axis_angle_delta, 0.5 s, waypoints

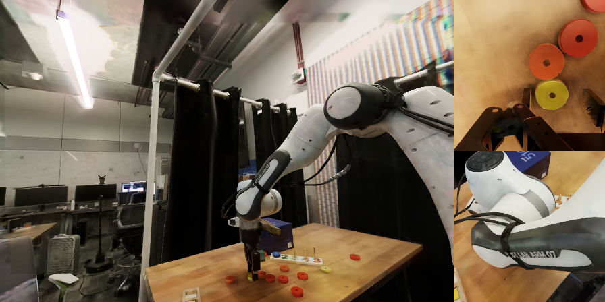R 566 137 20, -1 0 -100, -96 28 1, 54. Camera -84 503 379, 90 -40 14, -40 -92 -5

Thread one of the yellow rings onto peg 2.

position: 0.4 -0.1 -0.8; rotation: -0.29 -0.49 -0.82 0.7; gripper: 5.4
